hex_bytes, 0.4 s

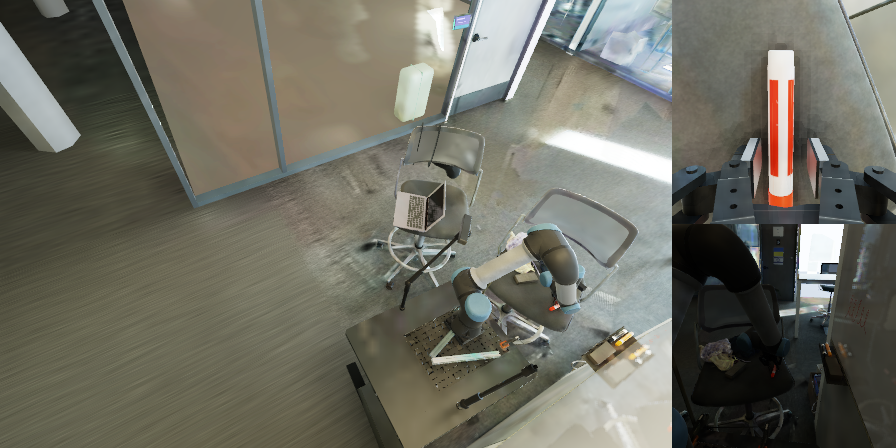R 1232 1739 834, 13 98 -17, 37 -21 -90, 30. Camera 1730, 0 78 63, 100 0 0

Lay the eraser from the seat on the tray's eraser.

7FF80372D8008008002C3
